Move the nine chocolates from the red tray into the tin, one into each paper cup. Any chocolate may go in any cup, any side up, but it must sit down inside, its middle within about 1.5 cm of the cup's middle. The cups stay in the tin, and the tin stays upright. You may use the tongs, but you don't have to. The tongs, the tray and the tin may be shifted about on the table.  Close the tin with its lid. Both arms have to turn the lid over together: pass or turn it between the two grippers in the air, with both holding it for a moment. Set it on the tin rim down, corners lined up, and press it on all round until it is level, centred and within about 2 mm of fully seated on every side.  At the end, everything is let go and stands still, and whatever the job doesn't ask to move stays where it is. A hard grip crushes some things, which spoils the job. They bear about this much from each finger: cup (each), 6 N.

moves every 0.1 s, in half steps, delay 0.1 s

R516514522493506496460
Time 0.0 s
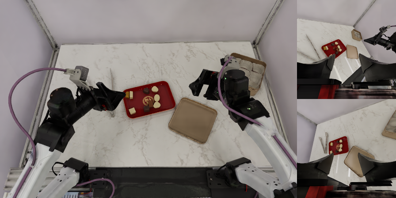C560 R548681368468545584590543512087 L468665352559518578574448456087

R535526542487512491460
R533526541487512491460
R539516551488512489479
R540504554490512488484
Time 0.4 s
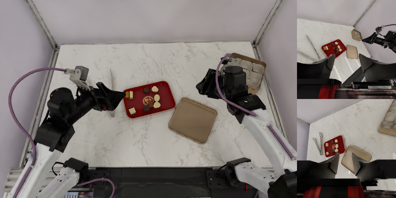C560 R552690373475555579592540501035 L468665352559518578574448456087

R550498570491514487494
R543498557495512488500
R544510554491512487500
R548510556490514484500
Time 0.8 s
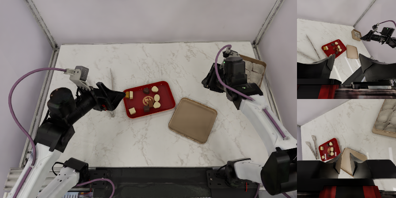C560 R558693380482561577593537493029 L468665352559518578574448456087

R556510571488516483500
R550506561490514484500
R550512557490514484500
R552512556488514483500
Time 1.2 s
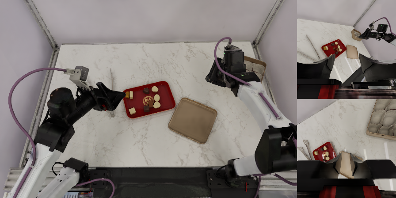C560 R564698389490569572594531483029 L468665352559518578574448456087

R561514569489516481500
R553510558490514484500
R554516552490512484500
R555514555490512484500
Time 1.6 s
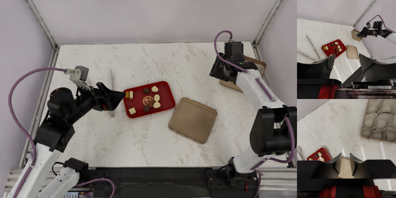C560 R571704398499575566593524474029 L468665352559518578574448456087

R562514567490514484500
R554512557492512485500
R554518552490510484500
R555518550488510483500
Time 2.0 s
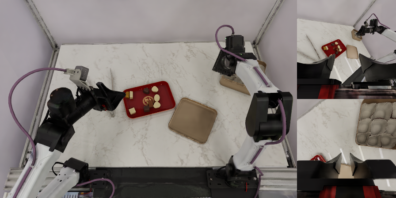C560 R577709406506579561593518467029 L468665352559518578574448456087

R560516564488512483500
R553512550491510487500
R550514539489510486500
R544510529491508487500
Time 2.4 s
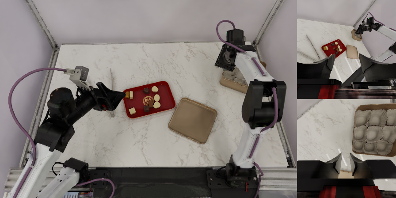C560 R584714415512582556591513462029 L468665352559518578574448456087

R542504537493506487500
R540506532493506487500
R535504520492506489500
R530502515494504490500
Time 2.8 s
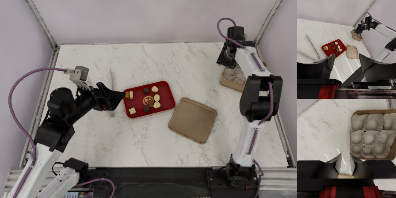C560 R588716420515583553591510459029 L468665352559518578574448456087

R527498514496504491500
R526496515496504489500
R529496514496504489500
R529496514496504489500
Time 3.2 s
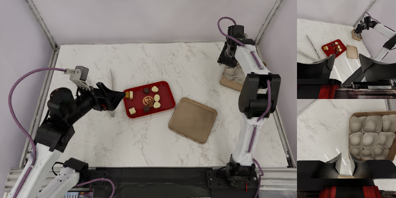C560 R589717422517584551590508458029 L468665352559518578574448456087

R529498514496504491500
R526496511496504491500
R521494506497502492500
R517492502497502492500
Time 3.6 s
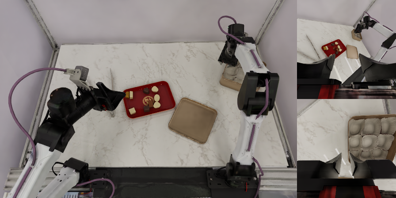C560 R591719424518585550590506456029 L468665352559518578574448456087

R515490501499500493500
R515488501499500493500
R514488503500500491500
R514490503501502494500
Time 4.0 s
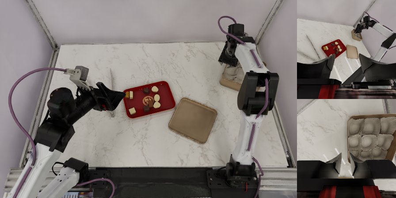C560 R591718424519585549590505457029 L468665352559518578574448456087

R510494503
R506500501
hold
hold
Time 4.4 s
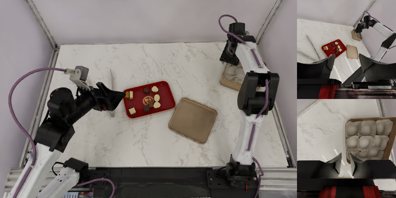C560 R593717424522584550590503456029 L468665352559518578574448456087

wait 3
R498508499497498501500
R498518499
R497536496491498500500
R497552496488498501500
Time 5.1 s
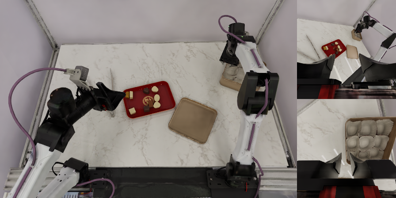C560 R593719424522585548590502456029 L468665352559518578574448456087

R496562494486498502500
R496562494486498502500
R496538494490498502500
R496516498
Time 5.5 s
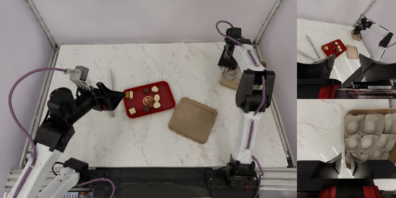C560 R593729423521588542590499456029 L468665352559518578574448456087

R497498501500500500472
R496492503502500501472
R497494501502500501481
R497496501
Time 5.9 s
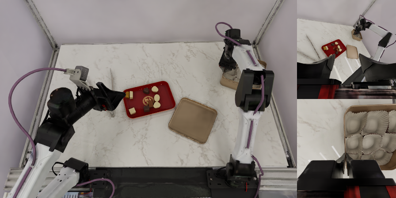C560 R593729423521589541590499456004 L468665352559518578574448456087

R497496501
R497496501
R487496500
R476496499
R450496497
R427496494
R401494492
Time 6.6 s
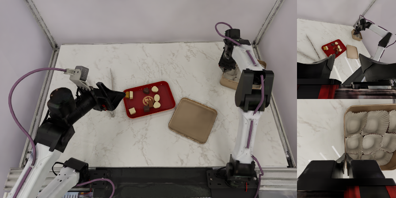C560 R590729423521589541590499456004 L468665352559518578574448456087

R388494490
R416494489
R425494489
R428494488501506498497
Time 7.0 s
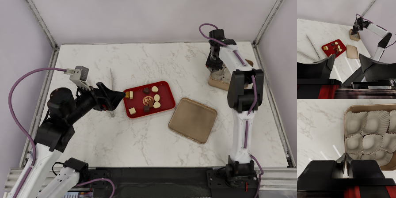C560 R575729423519589542591500459004 L468665352559518578574448456087

R445494490501508498497
R428494492502506496497
R420492495502506496497
R437492497502506496497
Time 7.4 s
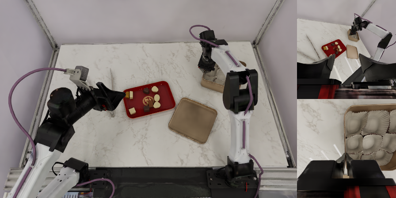C560 R565729421519589542591500458004 L468665352559518578574448456087

R438494498502506496497
R449496494502506496497
R457494496501508494497
R463496497501506494497
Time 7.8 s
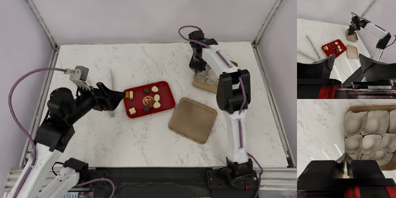C560 R555729421518589542591501459004 L468665352559518578574448456087

R466496496501506494497
R471496494503506495497
R478496495503506495497
R479494496503506495497
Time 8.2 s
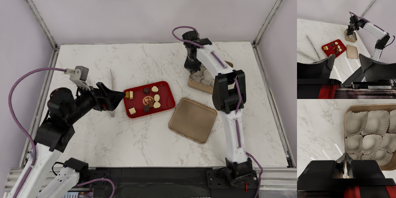C560 R550729420518589541591501458004 L468665352559518578574448456087

R482494500503504495497
R480494499503504495497
R480496499503504495497
R483496498501504494497
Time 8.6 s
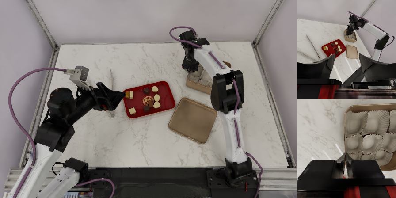C560 R548728421518589542591501458004 L468665352559518578574448456087

R487496498502504492497
R495496497502504492497
R497496496501504494497
R499496497503504495497
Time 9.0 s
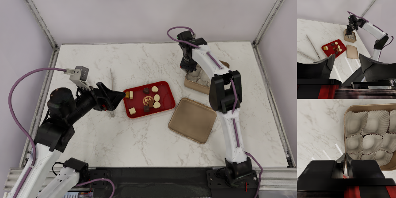C560 R546728421519589541590501457004 L468665352559518578574448456087

R499496497503502495497
R498496499503502495497
R498496499
hold
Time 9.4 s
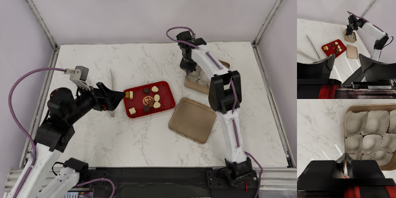C560 R546728420521588542590499457004 L468665352559518578574448456087

hold
hold
hold
hold
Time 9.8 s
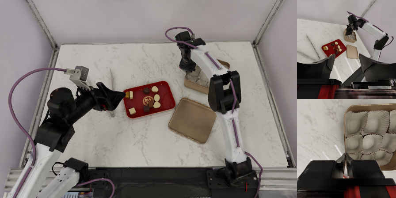C560 R546728420522588542590499456004 L468665352559518578574448456087

hold
R501502498 L483496480503496499500
R501504498 L467490459505490498500
R501504498498500499519 L452486440507486499500
R501504498498500499519 L444486433507484499500
R502474501505500503517 L448494447503484499500
R496444503510500507500 L457510460496486500500
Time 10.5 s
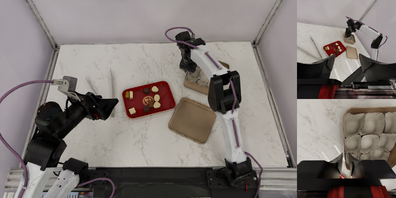C560 R547728420523588542590498456021 L462661342556510582575450456087

R494442504512498508500 L472514475493492501500
R492414503517496511500 L486508484495496502500
R490392502520494513500 L498506490
R487380500525492513500 L505500491
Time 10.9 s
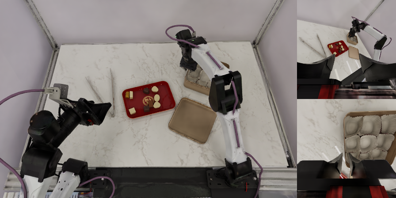C560 R547721421522586547590501456022 L457662339550513586578450462087

R473408491518476509525 L504496493
R457444483509460505525 L503494495
R442484477502446501518 L503492495
R428506475496438500500 L503490495
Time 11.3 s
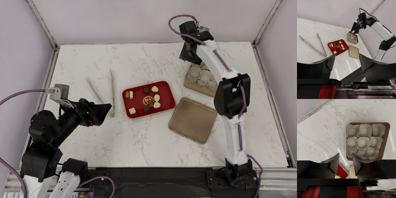C560 R545708420517582555593505464047 L457663339550514586578450463087

R423514474495434502500 L504490496
R424504477498432504500 L502490496
R427500481500432504500 L501490498
R428496479500432504500 L500494500
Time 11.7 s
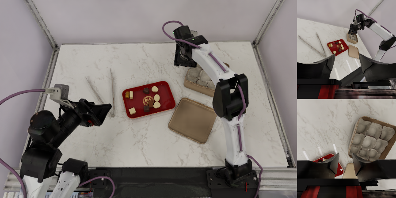C560 R538713415506585553600500490047 L458662338551513585577450462087

R427496481502432505500
R426502478500432504500
R427504476500432504500
R429504477500432504500
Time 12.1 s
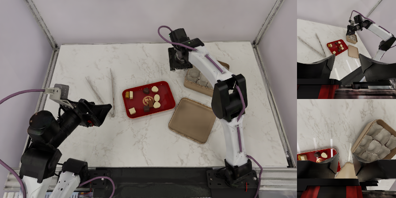C560 R531714413494586551599497517047 L458662338551513585577450461087

R429508477499430506500
R429514473497430505500
R429520473497430505500
R427524472496430504500
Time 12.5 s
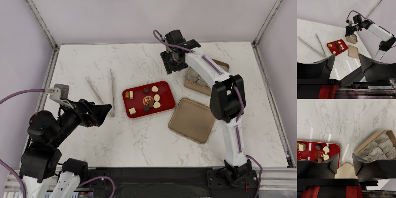C560 R524714410482586547590496543047 L458662338551513585577450461087

R427530472494430504500
R427536472492430503500
R428538470492432503500
R429538468490432502500
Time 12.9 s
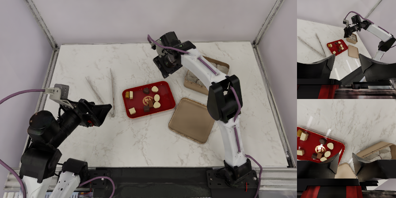C560 R517717407472587540575494566047 L458662338551513585577450461087

R432538466490438502500
R435536469491444504500
R444538469491454504500
R453536469490464506500
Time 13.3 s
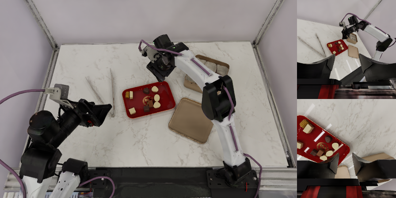C560 R511720404467589531558493581047 L458662338551513585577450461087

R458532476492472507500
R461528480492476507500
R463530481491480509500
R463530481491480509500
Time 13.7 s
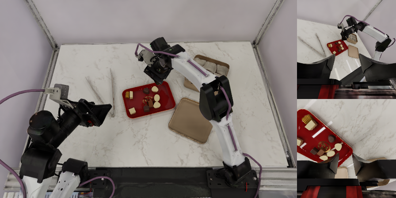C560 R509722403466590528552493585047 L458662338551513585577450461087

R462530478491482509500
R463528481493484510500
R466524483493486510500
R470524485493486510500
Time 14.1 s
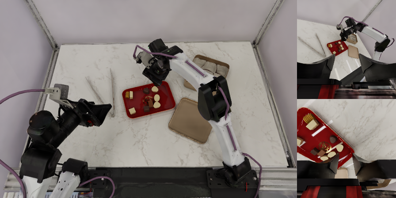C560 R507724402466590527549493587047 L458662338551513585577450461087

R473524486493488510500
R475524487493488510500
R474524489493488510500
R475524487493488510500
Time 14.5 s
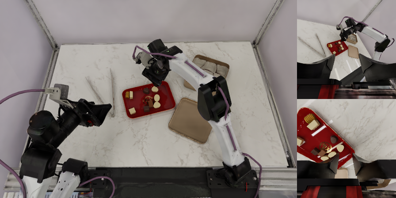C560 R507724402465590526548493587047 L458662338551513585577450461087

R477522488493490510500
R480516490494492508500
R487510491495496506500
R494506495
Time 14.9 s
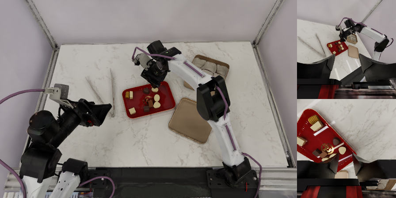C560 R504726401461589522545497589047 L458662338551513585577450461087

hold
hold
R504500500
R504500500
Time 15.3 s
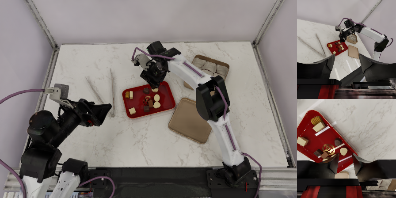C560 R503727400460589521544499590047 L458662338551513585577450461087

hold
hold
R504498502
R504498502
hold
R504498502
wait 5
R499502497
R497506496499500497500
R494510495
R490510493496500498500
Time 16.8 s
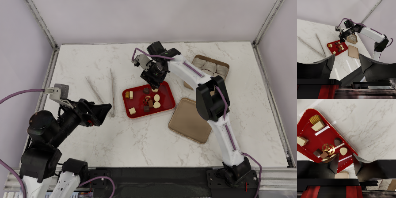C560 R504727400461589522545498589047 L458662338551513585577450461087

R489514490
R488516489
R489522490495500497500
R492528489493500496500
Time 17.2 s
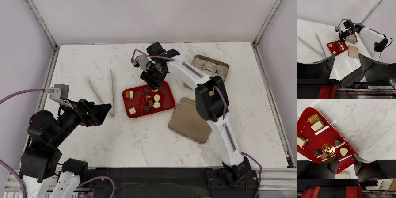C560 R503729400461590521544499590047 L458662338551513585577450461087

R494536490491500495500
R494534490493500496500
R493522492495500497500
R492514494
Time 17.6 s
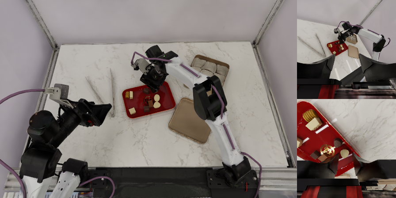C560 R504734399463591518545501590047 L458662338551513585577450461087

R493514492496500498500
R493520492
R493522492495500497500
R493518492
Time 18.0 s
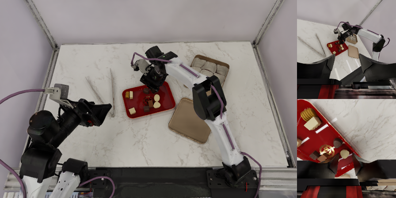C560 R504735399464592517545501590047 L458662338551513585577450461087

R494512495
R493504496
R493498496
R491498495
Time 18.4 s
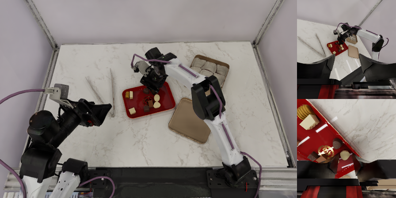C560 R504737398465592516545502589047 L458662338551513585577450461087

R493498496
R493498496
R496498498
hold
hold
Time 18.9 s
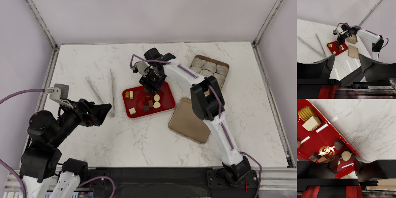C560 R503737398465592515545502590047 L458662338551513585577450461087

hold
hold
R501500503500500500470
R499500502500500500470
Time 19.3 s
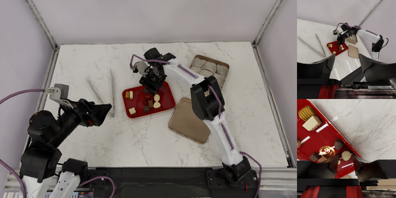C560 R503737397465592515545502590039 L458662338551513585577450461087

R499500502500500500478
R502500501500500500487
R503500499500500500487
R500500500500500500487
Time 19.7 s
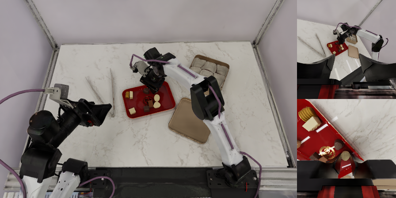C560 R503737398465592515545502590030 L458662338551513585577450461087

R499480502504500502490
R497458505508500506490
R495418509515500510490
R495378511521500515490
R512342515527500518490
R513358513523500516490
R534358513522500514490
R561406508509498505490
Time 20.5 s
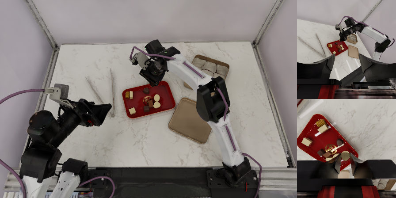C560 R502721400458588524545496589030 L458662338551513585577450461087

R589440509501498498490
R606452511496498494490
R583454509
R576444505502494496490
